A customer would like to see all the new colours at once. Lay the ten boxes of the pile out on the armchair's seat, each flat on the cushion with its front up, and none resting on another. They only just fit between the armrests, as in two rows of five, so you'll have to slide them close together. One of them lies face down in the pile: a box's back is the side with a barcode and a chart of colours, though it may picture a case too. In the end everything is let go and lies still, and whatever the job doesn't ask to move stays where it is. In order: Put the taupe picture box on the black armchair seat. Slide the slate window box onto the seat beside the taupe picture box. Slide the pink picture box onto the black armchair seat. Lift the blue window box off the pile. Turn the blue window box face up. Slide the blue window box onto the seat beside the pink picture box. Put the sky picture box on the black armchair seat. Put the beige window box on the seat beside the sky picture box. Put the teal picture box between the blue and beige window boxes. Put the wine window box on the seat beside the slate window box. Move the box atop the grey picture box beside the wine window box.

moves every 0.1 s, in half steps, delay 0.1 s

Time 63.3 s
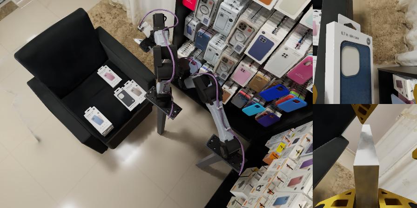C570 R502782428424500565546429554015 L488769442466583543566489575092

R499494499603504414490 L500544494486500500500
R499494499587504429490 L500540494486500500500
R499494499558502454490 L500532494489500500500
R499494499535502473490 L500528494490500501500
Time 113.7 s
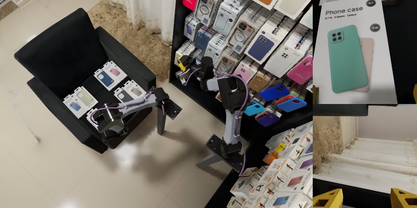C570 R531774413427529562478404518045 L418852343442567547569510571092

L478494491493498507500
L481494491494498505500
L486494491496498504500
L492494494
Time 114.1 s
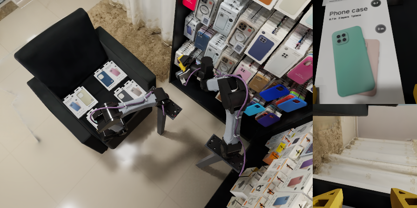C570 R531774413427529562478404518045 L417852343441567545569513572092

L494494497
L496494498
L497494500
L499496501
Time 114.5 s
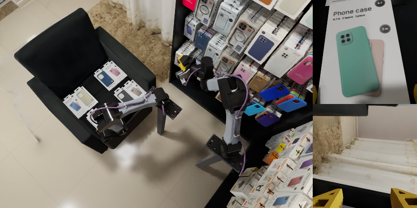C570 R531774413427529562478404518045 L416852342440567544568514572092

L499496501
L499496501
L500496500
L500496500
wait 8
L496496498
L493496496
L490496493
L489496491
L488496492
L489496494
L490496495
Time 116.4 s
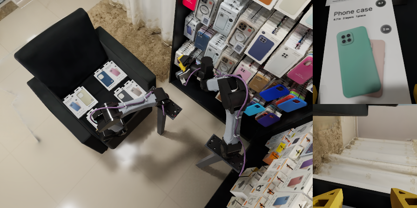C570 R531774413427529562478404518045 L416852342440567544568514572092

L490496495
L490496495
L492496494
L494496497
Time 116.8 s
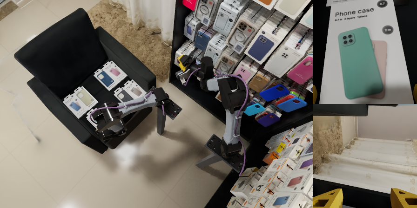C570 R531774413427529562478404518045 L415852342440567544568513572092

L497496497
L497496497
L496496496
L496496496
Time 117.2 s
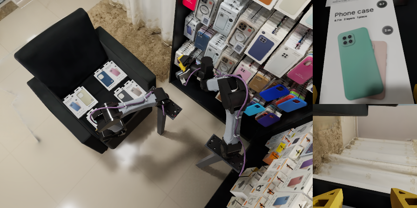C570 R531774413427529562478404518045 L415852342441567545569513572092

L496496496
L497498497
hold
hold
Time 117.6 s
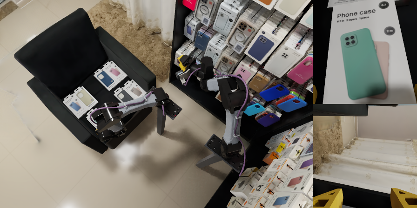C570 R531774413427529562478404518045 L415852342440567544569514571092

hold
L499502499501496499500
L497504497504492496500
L496506496509492492500
L497508494513494488500
L501510499516494485500
L510512505518496481500
L515512510516496482500
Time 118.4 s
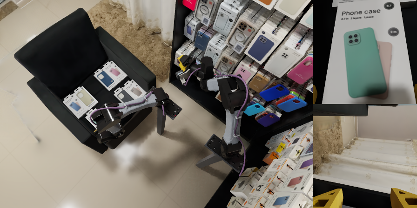C570 R531774413427529562478404518045 L412852340441567546568510573092

L517510512515496484500
L517508512512496486500
L514508509509496489500
L510506507507496493500
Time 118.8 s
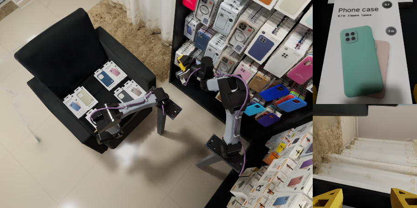C570 R531774413427529562478404518045 L413852340444567548568505573092

L510506507507496493500
L510506507506498495500
L508506506506498495500
L508506506
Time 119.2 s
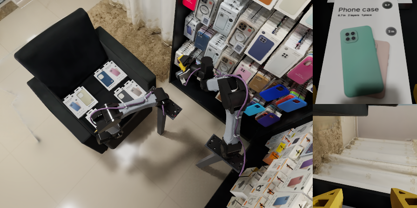C570 R531774413427529562478404518045 L413852341444567549567502574092

L506504503
L506504503
L504504502
L504504502
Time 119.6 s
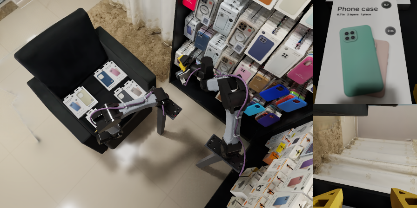C570 R531774413427529562478404518045 L414853341445567549567500574092

L504504502
L504504502
L504504502
L503504500
L504504502
L503504500
L501504501
L501504501
L501504501
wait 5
L504504502
L506506503
L506506503
L506506503
L503502503
hold
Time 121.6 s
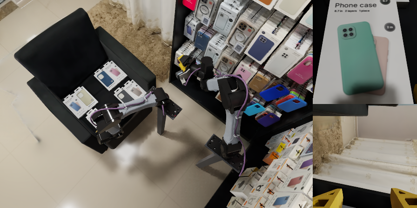C570 R531774413427529562478404518045 L415853341446568550567499574092

hold
hold
L501500501499500499484
L501500501499500499484
L492488500497502503489
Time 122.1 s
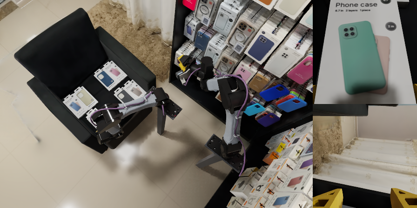C570 R531774413427529562478404518045 L415853341446568550567499574087

L482474501494502505489
L496452520497502503489
L513432540499500499490
L493434578
L454446600497500508490
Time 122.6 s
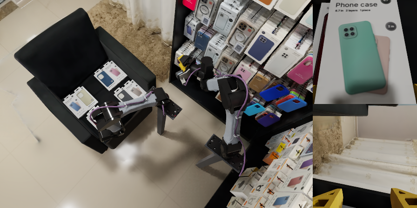C570 R531774413427529562478404518045 L420851347450569552568494573087

L423462610492498515490
L417466613494494517490
L423472610497488514490
L425478611498486513490
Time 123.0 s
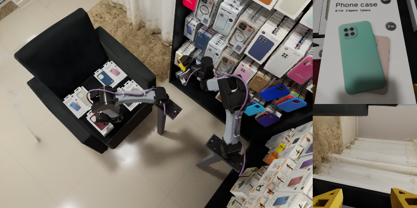C570 R531774413427529562478404518045 L415848369453569555573495568087

L427484612498486510490
L421488615498486513490
L418498612500484511490
L416510609500484511490
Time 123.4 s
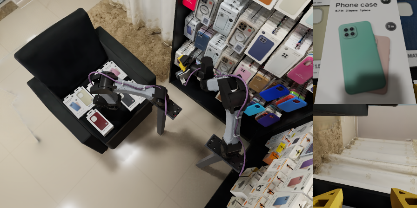C570 R531774413427529562478404518045 L409848391454569556575496566087

L435534568500482508490
L455556528498482507490
L472560502498484504490
L469550490498484507490
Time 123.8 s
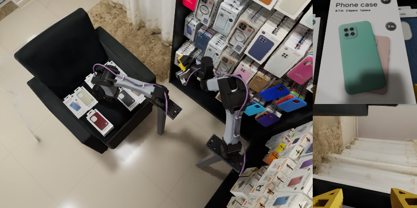C570 R531774413427529562478404518045 L404856404453569555574497567087

L458524499500488511490
L452512501498488513490
L462508497497490511490
L472508493495490510490
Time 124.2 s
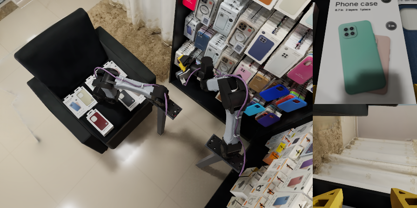C570 R531774413427529562478404518045 L402862405452567556573495568087

L478508488493490510490
L478506488491490508490
L478506488491490508490
L478506488491490508490
L478506488491490508490
L478506488491490508490
L478498488491490508490
L476490486493490510490
L476486486491490508490
L475480485491490508490
L476482486491490508490
L476484486491490508490
L478490488491490508490
L479494489491490508490
L478498488491490508490
L478500488491490508490
L478500488491490508490
L478500488491490508490
L478500488491490508490
L478500488491490508490
L478500488491490508490
L478500488491490508490
L478500488491490508490
L478500488493490510490
L469488490492490512490
L459476494494490514490
L463466493494492514490
L466456493492492512490
L476450489491492511490
L485444487491492508490
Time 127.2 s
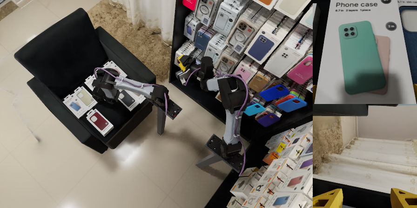C570 R531774413427529562478404518045 L402862405451568555572495569087

L482446492495494510490
L470446500498496513490
L463448504500498514490
L462448506500498514490
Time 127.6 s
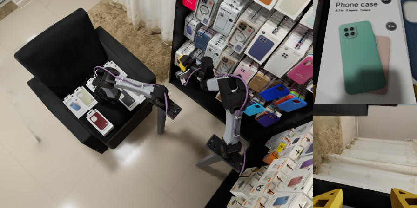C570 R531774413427529562478404518045 L404861402452571552570496571087

L460448507500498514490
L460448507501498516490
L461452509502498514490
L471464507502500511490
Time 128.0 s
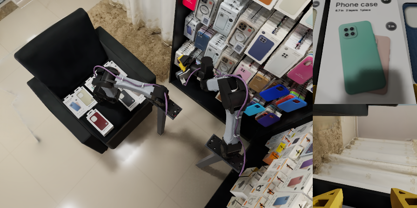C570 R531774413427529562478404518045 L402858402450570551569498572087

L486480505501500507490
L496494501
hold
L497498503
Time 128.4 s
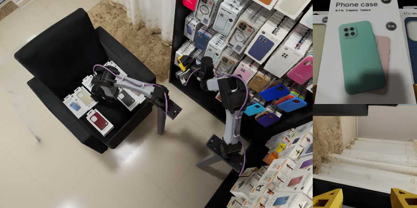C570 R531774413427529562478404518045 L400855403447568551569499572087

hold
hold
hold
hold
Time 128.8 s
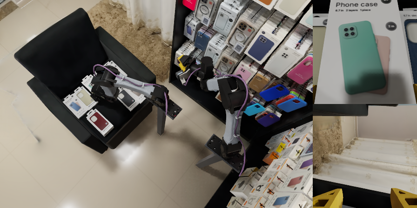C570 R531774413427529562478404518045 L399855403447567551569500572087

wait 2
L501512499
L500522500
L500532500
L500542500
L509554497499502496490
L519562494497502494490
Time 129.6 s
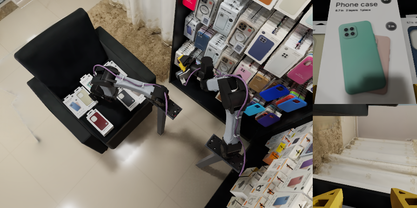C570 R531774413427529562478404518045 L396855404445565552569501572087

L521554494499502493490
L520544492499502493490
L517534495500502494490
L514530495
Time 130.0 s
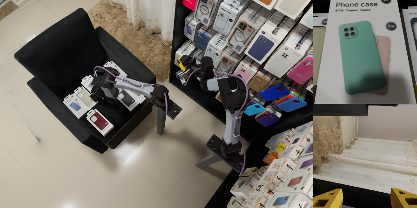C570 R531774413427529562478404518045 L397858404445566552570501572087

L514530495
L517532495
L519528496500502494490
L514518498
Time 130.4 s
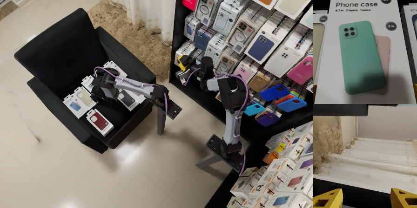C570 R531774413427529562478404518045 L398861404446566552570501572087

L504506502
L498498504
L497498503
hold
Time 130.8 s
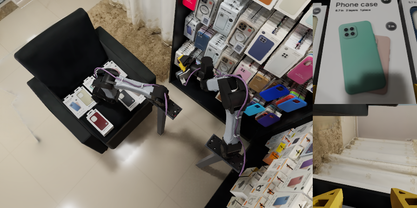C570 R531774413427529562478404518045 L399862404447567552570500571087

hold
hold
hold
L501500499499500499514
L501502499499500499506
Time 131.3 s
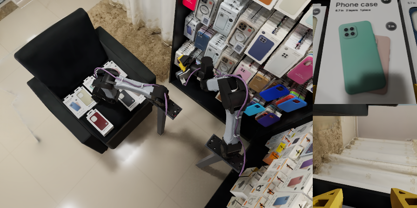C570 R531774413427529562478404518045 L399862404447567553571500571087

L490488501500500503505
L480474502500500506500
L462446500501498510500
L446420498502498514500
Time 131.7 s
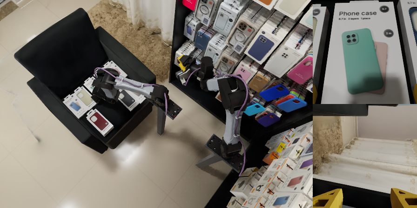C570 R531774413427529562478404518045 L399862404447567553571500571092

L462394465503498509500
L485380432500498500500
L519402397496498496500
L541434383492500494500
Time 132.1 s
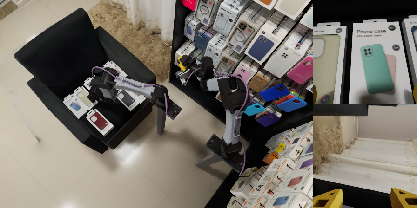C570 R531774413427529562478404518045 L395850398444564553570502572092

L562472379490504495500
L573492382490506498500
L569494384490506504500
L561484386490506510500
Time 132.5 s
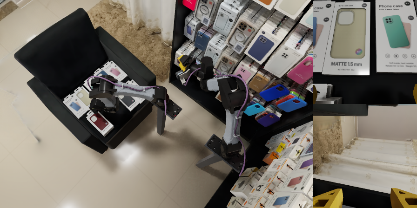C570 R531774413427529562478404518045 L404847377445568548568503573092

L551478387490508515500
L548476387489510518500
L540482400489510518500
L540490411491510514500
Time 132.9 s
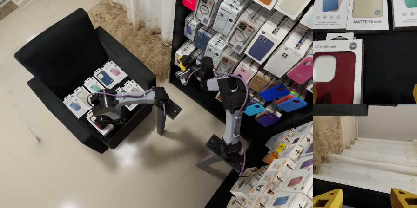C570 R531774413427529562478404518045 L413848356441568544566509575092

L530508447496512507500
L525526474499512501500
L516538496502510496500
L520548506505508490500
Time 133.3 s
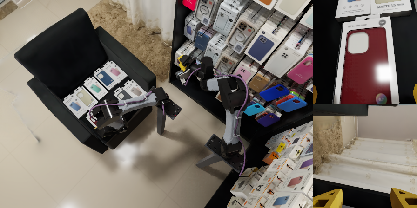C570 R531774413427529562478404518045 L413847343435565540566520573092

L525550512508506488500
L524546511509504486500
L525532512510502488500
L526522514510502488500
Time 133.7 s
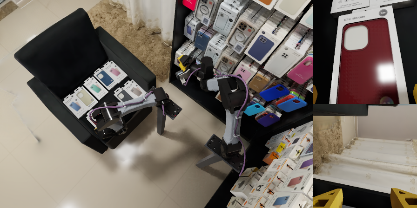C570 R531774413427529562478404518045 L412853343436565542568521570092

L529516514508500488500
L528516512508500488500
L528516512508500488500
L528516512508500488500
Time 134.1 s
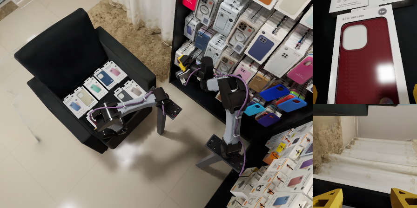C570 R531774413427529562478404518045 L412854343437565543568521570092

L527514511508500488500
L521510508506500492500
L514506506504500493500
L510502505
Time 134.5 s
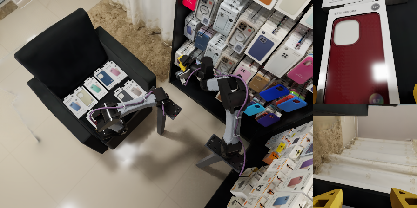C570 R531774413427529562478404518045 L415855344439566544569516571092

L507500504
L504500502
hold
hold
